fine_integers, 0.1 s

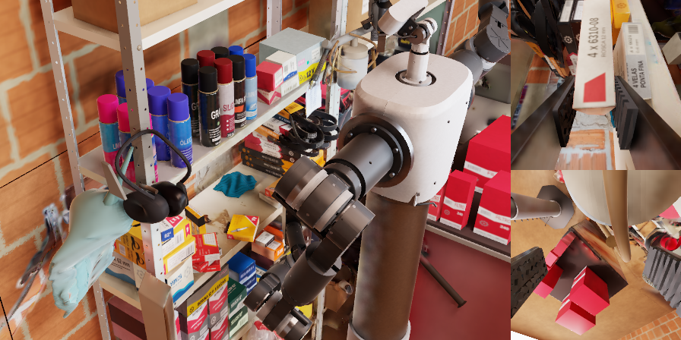R 338 -504 484, -2 0 -100, 65 -76 -1, 80. L 417 -122 63, 67 -74 0, -1 0 -100, 25. Camera -511 1331 1360, 48 -67 -57, -81 -59 0
33821,-50449,48351,-29442,-10841,346,8000,41732,-12198,6288,-7003,17926,-17908,2518

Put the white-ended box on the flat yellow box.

33823,-50448,48351,-29442,-10841,345,8000,42556,-6519,6342,-7103,17867,-17846,643
